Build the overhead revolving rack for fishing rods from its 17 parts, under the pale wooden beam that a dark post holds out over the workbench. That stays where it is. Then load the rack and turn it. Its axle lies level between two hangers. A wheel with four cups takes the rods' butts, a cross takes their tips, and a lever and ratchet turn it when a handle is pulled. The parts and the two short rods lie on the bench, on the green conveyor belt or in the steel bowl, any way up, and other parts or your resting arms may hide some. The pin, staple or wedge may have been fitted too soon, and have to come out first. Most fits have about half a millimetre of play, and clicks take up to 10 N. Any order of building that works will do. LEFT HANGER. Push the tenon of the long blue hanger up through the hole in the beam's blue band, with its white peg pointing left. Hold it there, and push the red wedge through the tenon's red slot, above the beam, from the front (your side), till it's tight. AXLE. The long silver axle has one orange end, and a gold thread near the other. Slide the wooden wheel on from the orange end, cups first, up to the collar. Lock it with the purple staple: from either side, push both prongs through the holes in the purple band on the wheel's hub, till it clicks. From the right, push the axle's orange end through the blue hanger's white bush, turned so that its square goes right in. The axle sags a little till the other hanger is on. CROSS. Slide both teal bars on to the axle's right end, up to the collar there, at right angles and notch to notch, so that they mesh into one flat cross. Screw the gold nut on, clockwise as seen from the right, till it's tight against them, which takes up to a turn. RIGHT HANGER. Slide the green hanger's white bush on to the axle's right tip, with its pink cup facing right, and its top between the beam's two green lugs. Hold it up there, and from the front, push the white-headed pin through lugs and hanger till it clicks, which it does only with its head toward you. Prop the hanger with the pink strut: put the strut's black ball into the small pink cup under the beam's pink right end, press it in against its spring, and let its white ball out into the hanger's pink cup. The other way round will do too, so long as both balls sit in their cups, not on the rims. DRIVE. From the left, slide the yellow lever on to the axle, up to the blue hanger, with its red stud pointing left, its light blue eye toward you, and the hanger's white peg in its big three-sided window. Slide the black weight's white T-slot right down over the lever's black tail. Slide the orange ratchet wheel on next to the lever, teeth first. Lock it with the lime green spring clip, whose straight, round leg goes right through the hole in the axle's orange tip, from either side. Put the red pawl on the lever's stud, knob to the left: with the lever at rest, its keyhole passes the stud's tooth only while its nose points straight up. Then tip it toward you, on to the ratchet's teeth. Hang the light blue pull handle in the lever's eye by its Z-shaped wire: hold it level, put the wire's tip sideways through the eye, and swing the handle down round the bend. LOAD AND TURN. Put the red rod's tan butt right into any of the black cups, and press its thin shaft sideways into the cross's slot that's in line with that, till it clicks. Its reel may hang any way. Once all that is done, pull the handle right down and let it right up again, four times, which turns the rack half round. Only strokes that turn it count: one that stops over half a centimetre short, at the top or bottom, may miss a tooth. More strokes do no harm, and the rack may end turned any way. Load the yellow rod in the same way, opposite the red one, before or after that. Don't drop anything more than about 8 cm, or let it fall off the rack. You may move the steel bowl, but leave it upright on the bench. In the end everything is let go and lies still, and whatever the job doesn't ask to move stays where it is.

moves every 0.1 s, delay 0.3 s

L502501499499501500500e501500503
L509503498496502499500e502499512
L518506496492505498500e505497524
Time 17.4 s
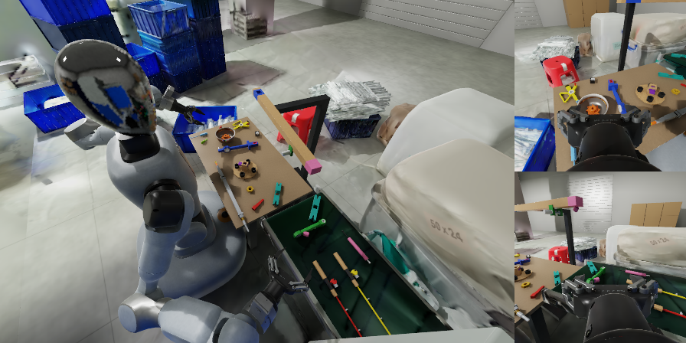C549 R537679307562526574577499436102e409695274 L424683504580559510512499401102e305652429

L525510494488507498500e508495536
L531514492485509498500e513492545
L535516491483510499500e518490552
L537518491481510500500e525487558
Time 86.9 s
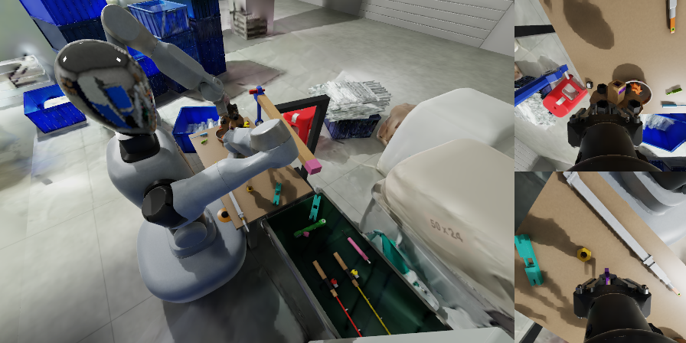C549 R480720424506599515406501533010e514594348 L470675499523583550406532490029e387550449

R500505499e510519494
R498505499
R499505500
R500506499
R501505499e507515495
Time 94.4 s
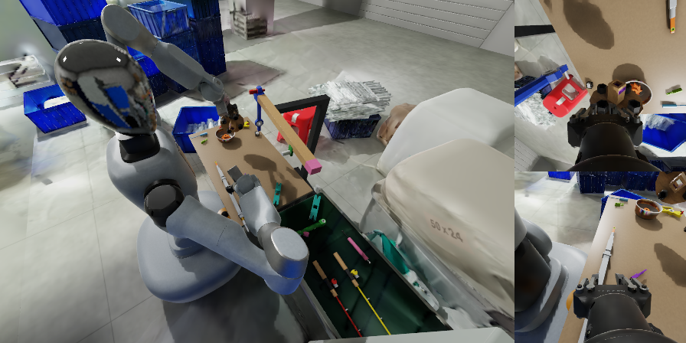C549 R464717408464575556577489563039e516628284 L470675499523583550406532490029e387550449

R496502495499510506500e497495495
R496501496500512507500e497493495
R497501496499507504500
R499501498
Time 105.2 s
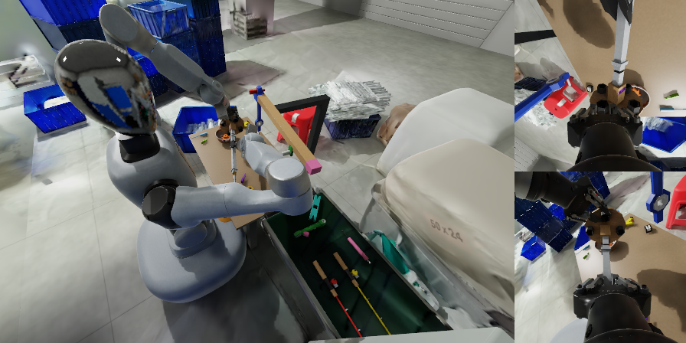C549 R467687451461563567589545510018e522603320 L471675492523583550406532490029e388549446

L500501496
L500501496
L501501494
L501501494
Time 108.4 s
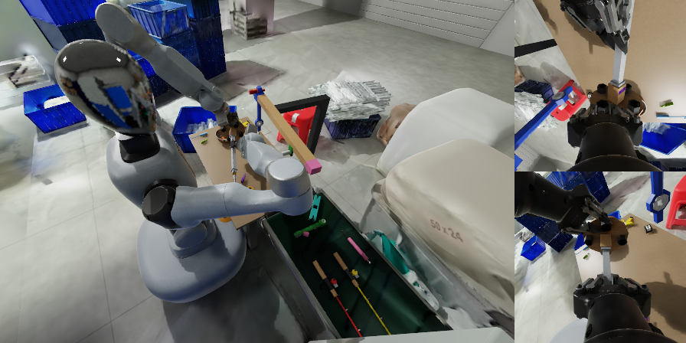C549 R467687451461563567589545510018e522603320 L472675480523583551406532489029e392546439

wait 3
L500500500500500500514
L500500500500500500514
L500500499500500500512
hold
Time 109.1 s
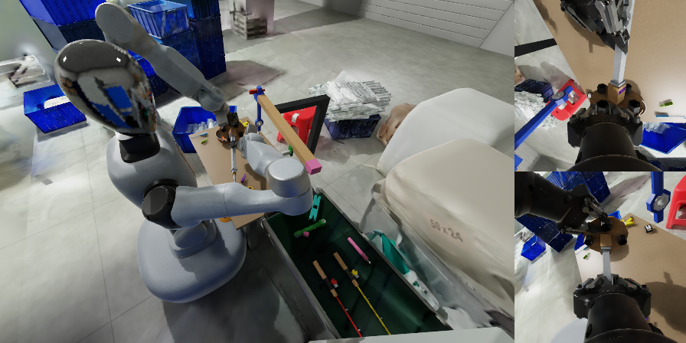C549 R467687451461563567589545510018e522603320 L472675480523583551406532489029e392546439

hold
hold
hold
L499498498
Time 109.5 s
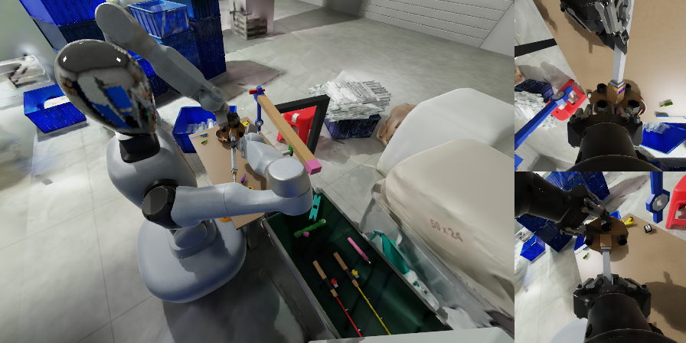C549 R468687451461563567589544510018e522603320 L472675480523583551406532489041e392546439

L499495497
L498493496
L498493496
L498493495
L499493495
L498490494
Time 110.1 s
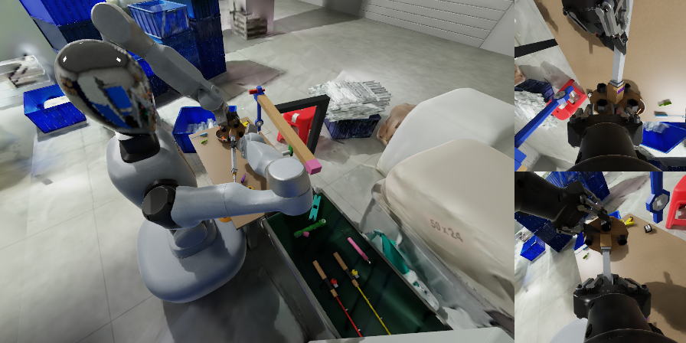C549 R468687451461563567589544510018e522603320 L472673479523583551406532489041e390546438

L497488493
L497487492
L497487492
L496490499500500500490
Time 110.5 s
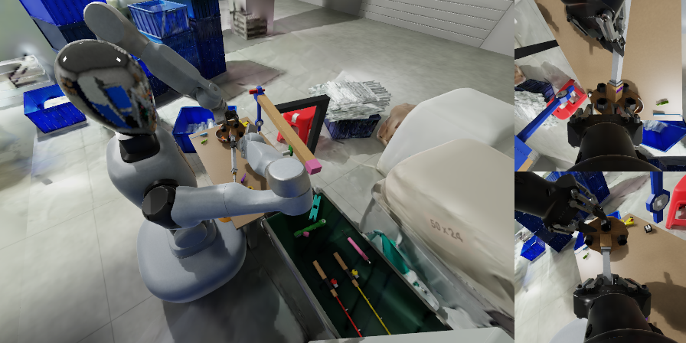C549 R467687451461563567589544510018e522603320 L471670477522583551406532489041e387545436

L495494506500500500490
L494496510500500500493
L494497509e489503508
L495498508e490503509
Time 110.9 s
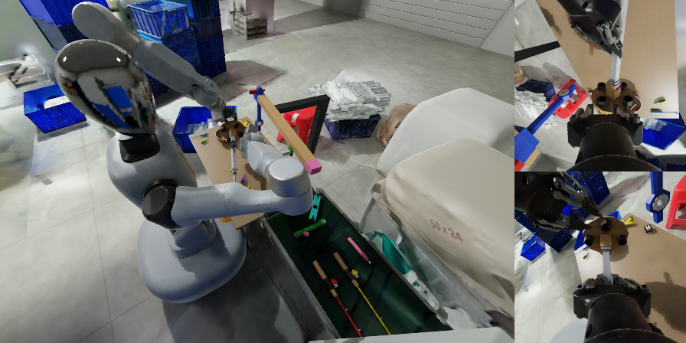C549 R467687451461563567589544510018e522603320 L469665475523583551406532489036e381545432

L496498506
L496498505
L497498505
L497498505
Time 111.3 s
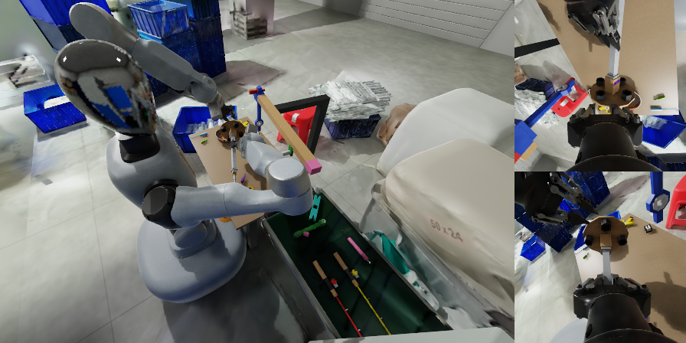C549 R467687451461563567589544510018e522603320 L467664478523583551406532490032e378545434

L497498505
L497498505
L498499505
L498499505
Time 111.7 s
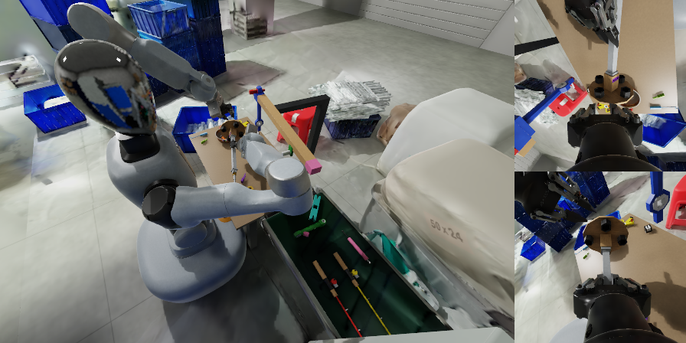C549 R467687451461563567589544510018e522603320 L466663480523583551406532490032e376546434

L498498505
L497497505e493503506
L498498505e493503507
L498498505
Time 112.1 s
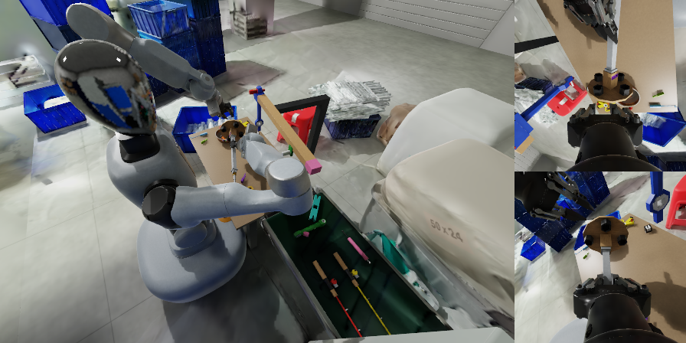C549 R467687451461563567589544510018e522603320 L465662482523583551406532490032e375546435

L498498505
L498498505
L498499504
L499499502
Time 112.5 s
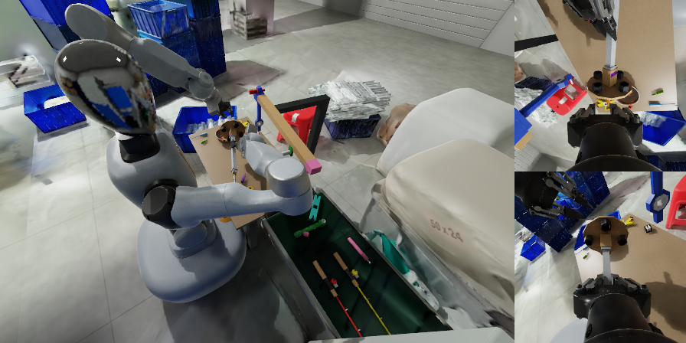C549 R467687451461563567589544510018e522603320 L464662483523583551406532490032e373547436

hold
hold
hold
R505499492501500492490
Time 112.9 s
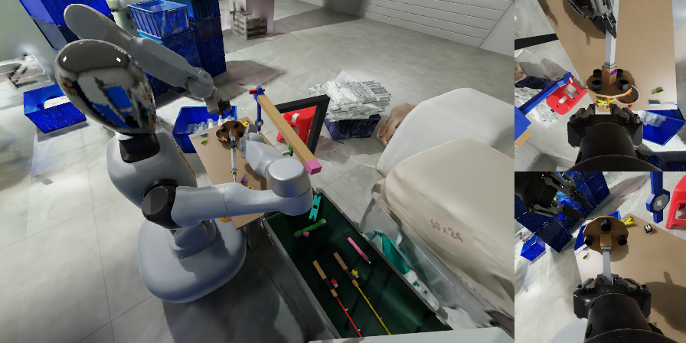C549 R467687451461563567589544510018e521603319 L464661484523583551406532489032e372547436

R511499485502500485490
R513495481503499482490
R515494481503499481490
R516493481503499481490
R516492481503500481490
R517492481503500481490
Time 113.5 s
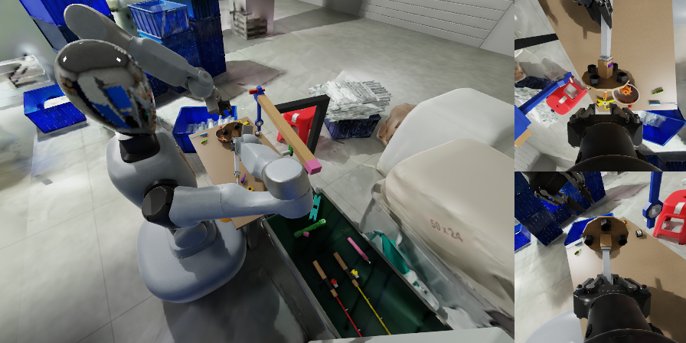C549 R472686445474568569596525511018e520599315 L464661484523583551406532489032e372547436

R516491481503500481490
R516492481503501481490
R516493481503500481490
R517495482502499481490
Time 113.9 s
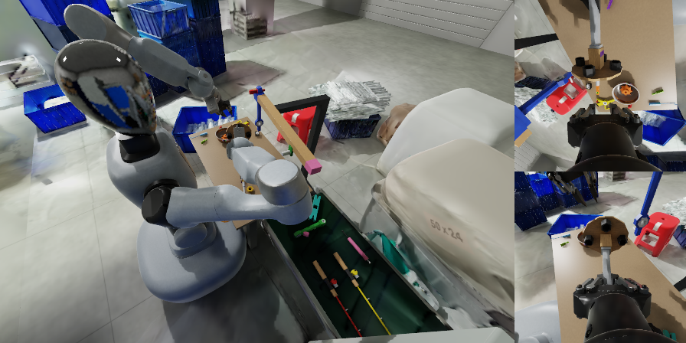C549 R480683438493570572599497512018e516593308 L464661484523583551406532489032e372547436

R519496483502499481490
R521498485503498481490
R523499486503497482490
R526502488502497483490
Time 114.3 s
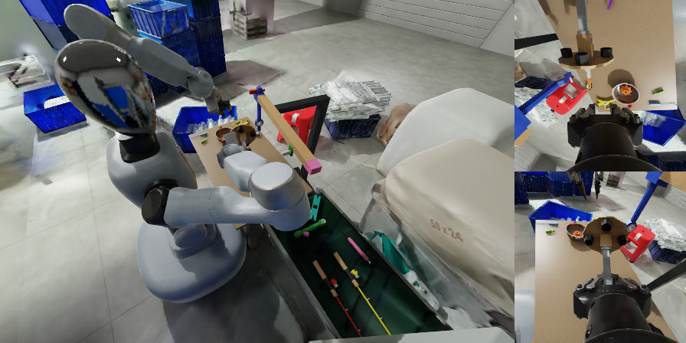C549 R487681432512566574595470512018e514589303 L464661484523583551406532489032e372547436

R528502489503497482490
R528502490503497482490
R526503490503498482490
R523502491504498482490
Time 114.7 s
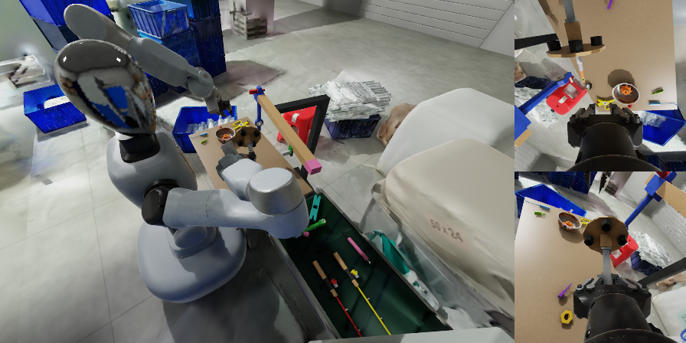C549 R497680428524557579582445515018e512589300 L464661484523583551406532489032e372547436

R520504490503497483490
R519504490503498483490
R520502491504499482490
R519502493504499482490
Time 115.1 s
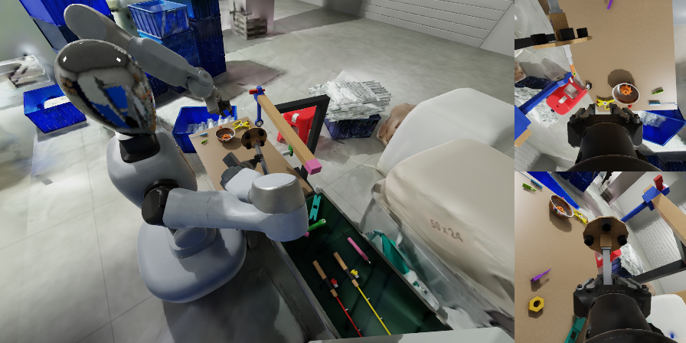C549 R506679425534544583563424515018e513590299 L464661484523583551406532489032e372547436

R518501494504498482490
R520498497504498482490
R522498499504499482490
R521496503504499484490e507505521
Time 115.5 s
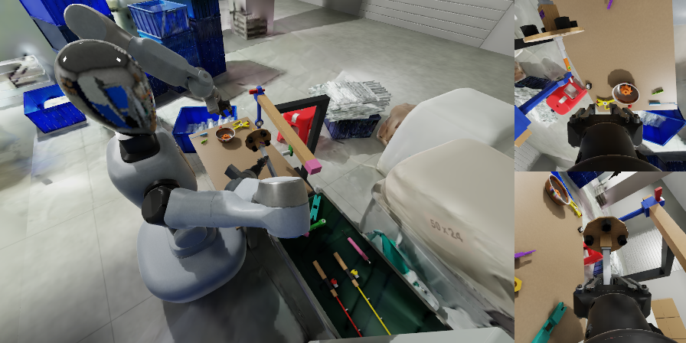C549 R513678422540528587541409510018e515593302 L464661484523583551406532489032e372547436

R517497505503499487490e505503521
R513495506503498488490
R509496503502499492490
R507497503502500494490
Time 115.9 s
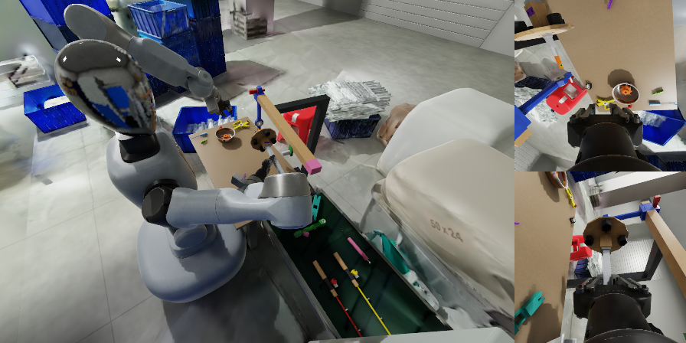C549 R521676423543513589519402505018e518596307 L464661484523583551406532489032e372547436

R505496505502499494490
R505497506502499495490
R505495505502500495490
R503495505502499495490
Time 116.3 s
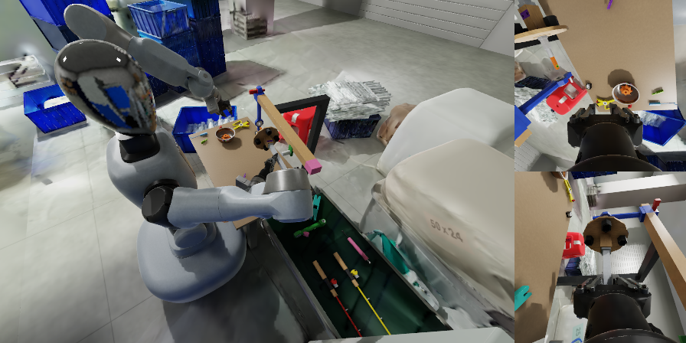C549 R525675424543506590508400503018e519598311 L464661484523583551406532489032e372547436

R502495505502499495490
R504496505502499495490
R502497504501499497490
R501497502
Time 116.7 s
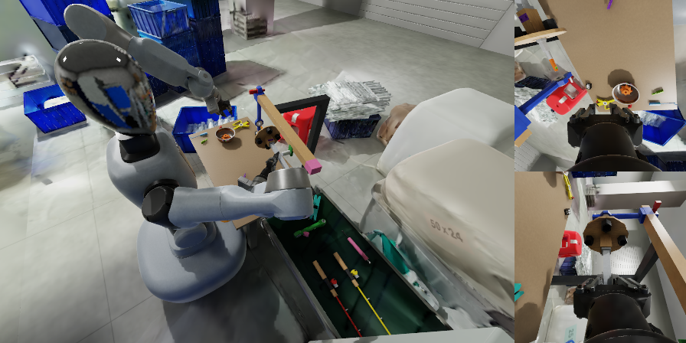C549 R527675426543502590502400501018e520599313 L464661484523583551406532489032e372547436

R499496501
R499496501
R499497501
R500497501
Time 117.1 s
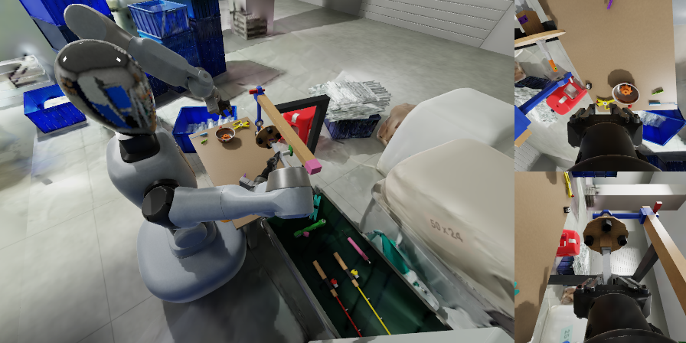C549 R528674427542500591499400501018e520600314 L464661484523583551406532489032e372547436

R499497501
R499498500
hold
hold
hold
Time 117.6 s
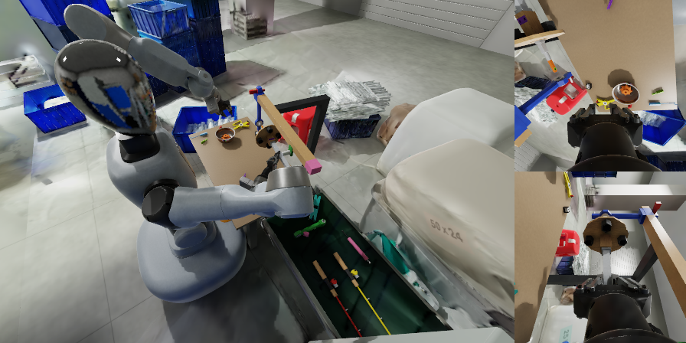C549 R528674427542500591499400500018e520600314 L464661484523583551406532489032e372547436

hold
L506501501502506500500
L512503503504512501500
L509505501504510501500
L509505500504510501500
L511504500504512502500e503502509
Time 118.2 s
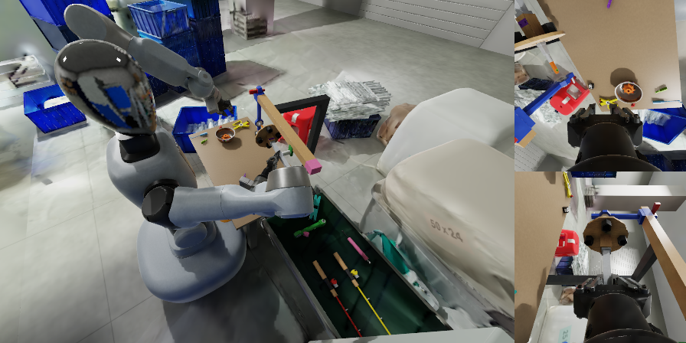C549 R528674427542500591499400500018e520600314 L466661485526582552406533496032e372547436

L510505500503511502500e503503510
L511505498503511502500
L512506497504513502500
L510506497504511502500
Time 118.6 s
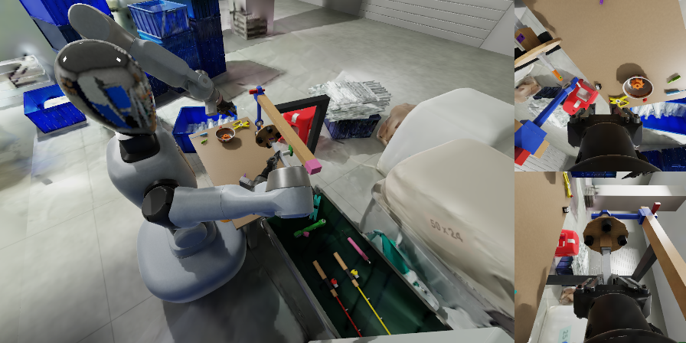C549 R528674427542500591499400500018e520600314 L471662486533579552406531514032e373547438

L509507496503511502500
L511506494504513503500
L508506495503511503500
L508507493503512502500e503502506
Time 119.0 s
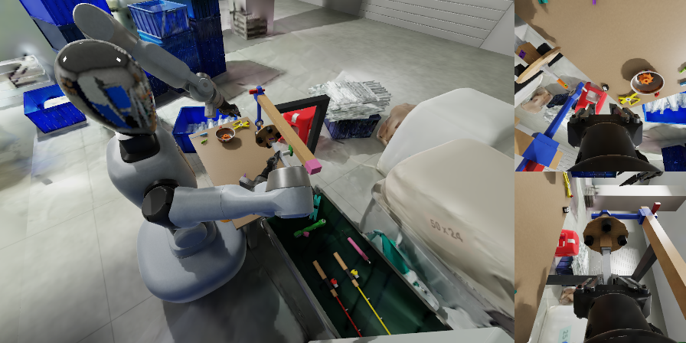C549 R528674427542500591499400500018e520600314 L476663485541576550409528532032e375548440

L509508492504513502500e504502507
L507509491503511503500
L506508491502511503500
L507508490503513503500
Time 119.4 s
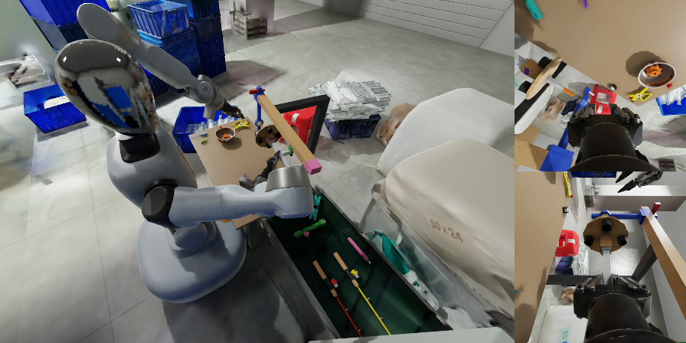C549 R528674427542500591499400500018e520600314 L481665483547575547416522549032e376548442

L506509490503512503500
L504510489502511503500
L504510489503512503500
L504510489503512503500
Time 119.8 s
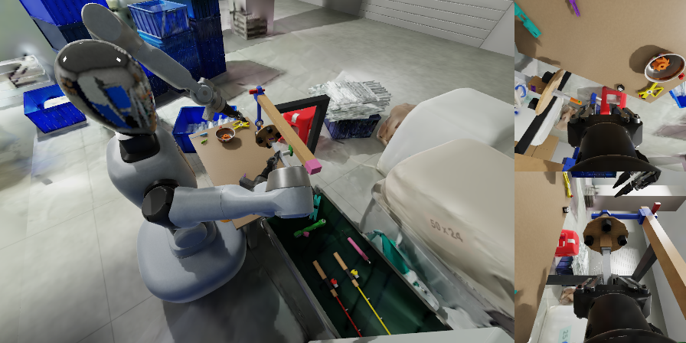C549 R528674427542500591499400500018e520600314 L484667479553574541425517565032e378548443

L502511488503511503500
L501511488503511503500
L501511487502512504500
L500508492501507503500
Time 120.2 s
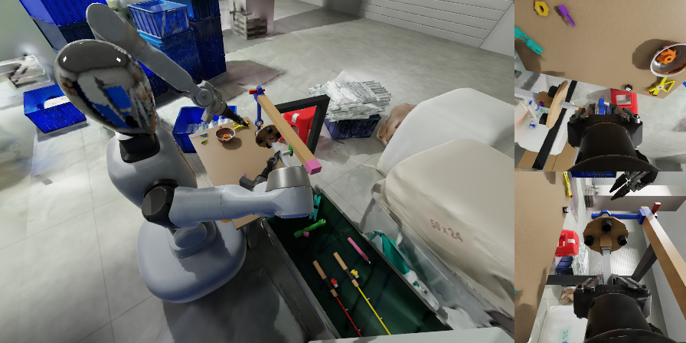C549 R528674427542500591499400500018e520600314 L486670474557575535437511577032e380548444

L500507493502506502500
L500508490503510503500e503502505
L499511487502511503500e503502506
L499508491501507502500
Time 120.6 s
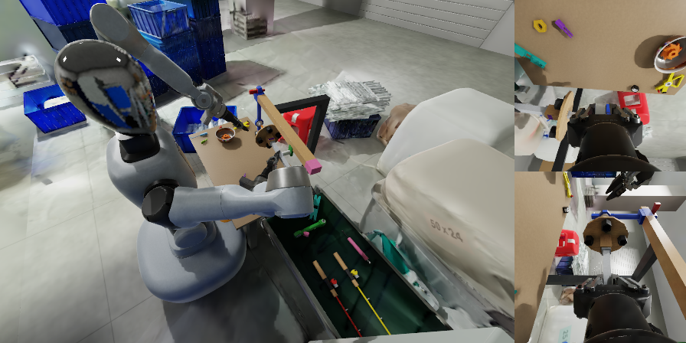C549 R528674427542500591499400500018e520600314 L487674470558576529448507585032e382548445

L497509491501507503500
L498510489502510503500
L497511488503511503500
L496509491502507503500
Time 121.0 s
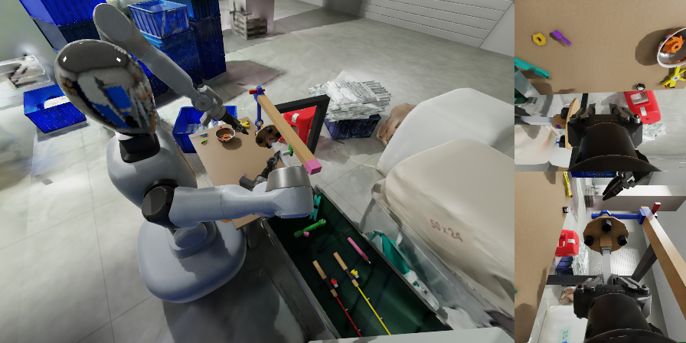C549 R528674427542500591499400500018e520600314 L487676466559577524460502591032e384549446

L496509492502507503500
L496510490502510503500
L494512489502511504500e504502505
L494510491502508503500
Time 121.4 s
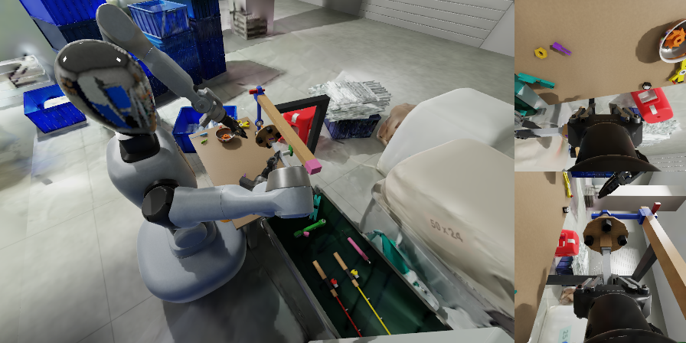C549 R528674427542500591499400500018e520600314 L487680463559578519472498596032e386549446

L495510491502507503500
L494511489502509503500
L493512489502510504500
L493510492502508503500
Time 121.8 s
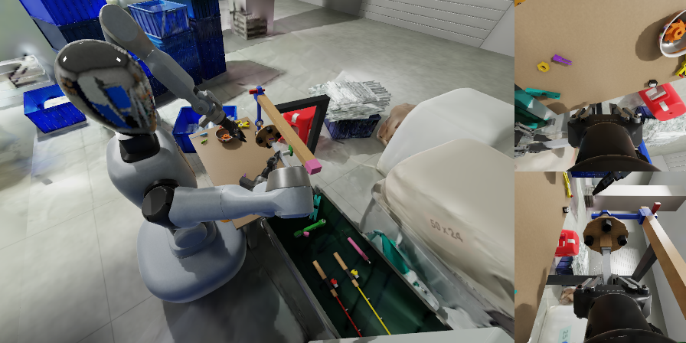C549 R528674427542500591499400500018e520600314 L485683459558580514485493599032e387549447

L493509493503508503500
L492511491503509504500e503502505
L491512490503510504500e504503506
L494509491501508503500
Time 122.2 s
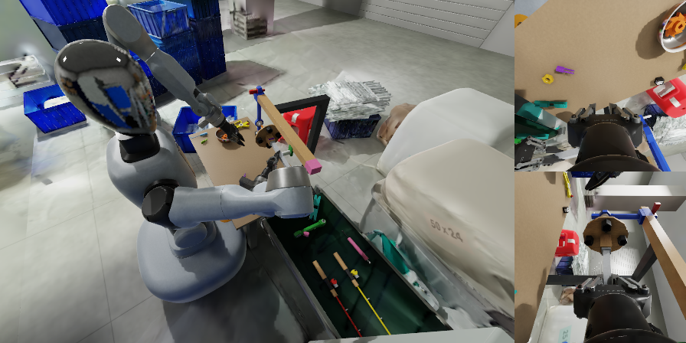C549 R528674427542500591499400500018e520600314 L483687456557582510499489599032e390550448

L495509490502509503500
L497509489503512503500
L498508488502512502500
L502505488502511501500
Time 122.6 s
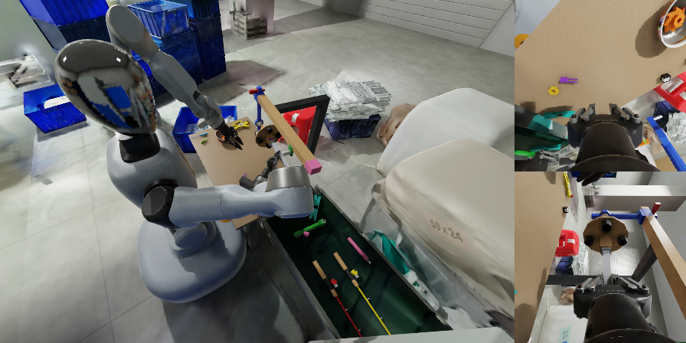C549 R528674427542500591499400500018e520600314 L480690452554584506512485598032e391550449

L504504487502510502500
L506504485502511502500e506504507
L505503489501509501500e503505510
L505502488500509500500
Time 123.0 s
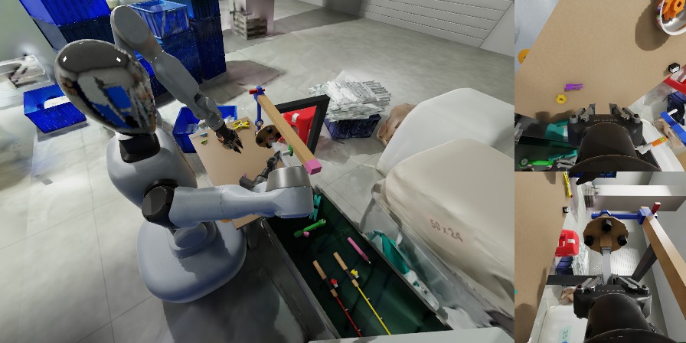C549 R528674427542500591499400500018e520600314 L480693448552585500528483594032e394550449

L505503486501510501500
L505504485501511502500
L503503488501509501500
L503504489502509501500e505504507
